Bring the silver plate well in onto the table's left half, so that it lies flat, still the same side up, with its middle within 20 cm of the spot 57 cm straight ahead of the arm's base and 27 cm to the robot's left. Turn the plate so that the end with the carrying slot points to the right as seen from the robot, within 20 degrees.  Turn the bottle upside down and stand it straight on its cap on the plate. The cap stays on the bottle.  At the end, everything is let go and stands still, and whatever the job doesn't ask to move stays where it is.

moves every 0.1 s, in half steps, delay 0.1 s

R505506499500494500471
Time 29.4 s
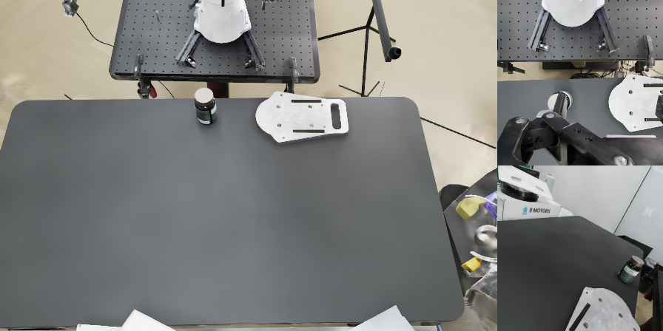C564 R499676437493593537600508498088e486597529

R512514496498490499471
R526528492497478498460
R538542488494468499469
R554558484492454498480
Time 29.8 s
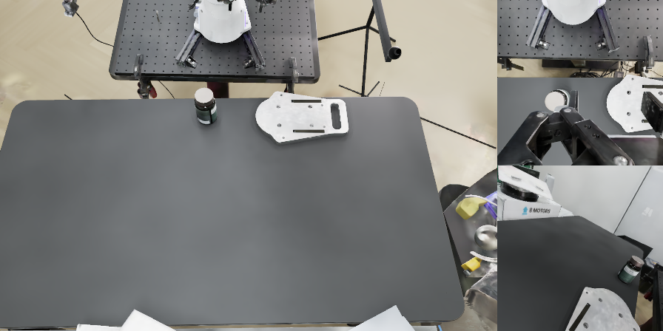C564 R502679436491593535600508505056e486597528

R565570481489444495490
R575582477486432492500
R578590475485426491500
R578592475482422487500
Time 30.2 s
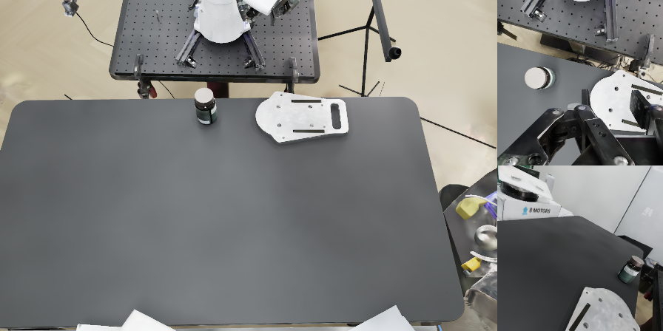C564 R513690433485596526594505534045e485596526

R578592475481420486500
R574590475482418484500
R571586475481418481500
R568584476484418481500
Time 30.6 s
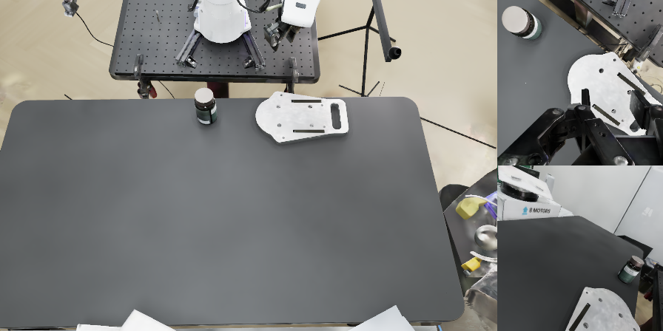C564 R526703430487599511574503567045e484595523

R568582476485418479500
R569580479487418478500
R569580479489418479500
R568578480493418481500
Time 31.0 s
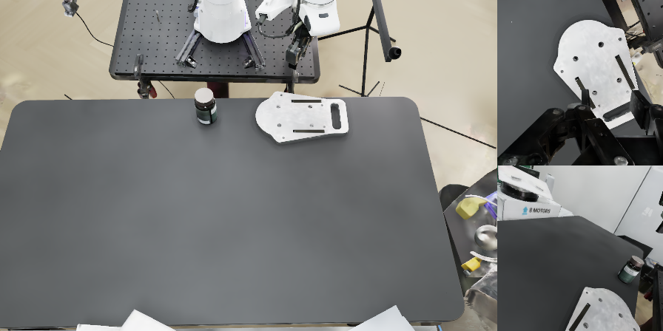C564 R536715426494600499540504591045e484594516

R570578481496416484500
R569576483497416489500
R568576480496416491500
R566574479497416493500
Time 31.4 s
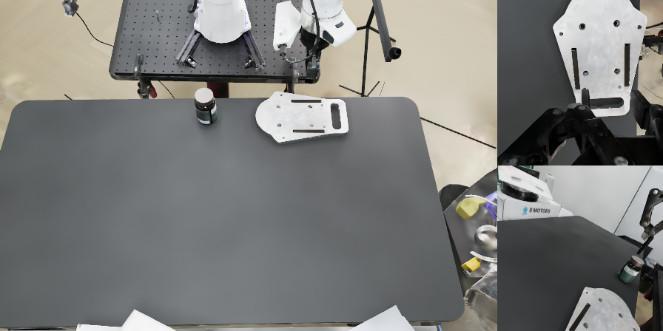C564 R546726424501600495499505600045e488593506

R565572478496416495500
R562568475497416498500
R560566474496414500500
R557564471495414501500
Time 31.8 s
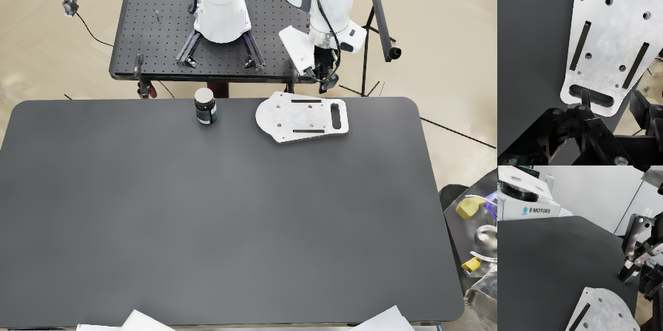C564 R554736423505600494459507591045e494594494

R555562470492414502500
R552560473492414502500
R549558473491414504500
R547554477491414504500
